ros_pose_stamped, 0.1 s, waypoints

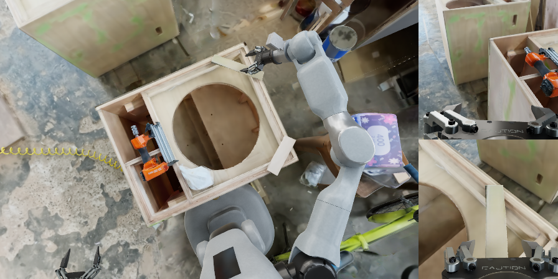R 690 -390 822, 36 43 -83, 71 -70 -6, 70. L 296 457 954, 76 -29 -58, -36 -93 0, 101. Camera 419 -96 1807, 4 -2 -100, -43 -90 0
right_pose: {position: {x: 0.6904, y: -0.3900, z: 0.8223}, orientation: {x: -0.886, y: -0.361, z: -0.257, w: 0.136}}
right_gripper: {position: 0.0698}
left_pose: {position: {x: 0.2959, y: 0.4574, z: 0.9543}, orientation: {x: 0.875, y: -0.161, z: 0.449, w: 0.081}}
left_gripper: {position: 0.1010}

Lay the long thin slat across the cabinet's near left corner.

right_pose: {position: {x: 0.6950, y: -0.3800, z: 0.7810}, orientation: {x: -0.886, y: -0.361, z: -0.255, w: 0.139}}
right_gripper: {position: 0.0687}
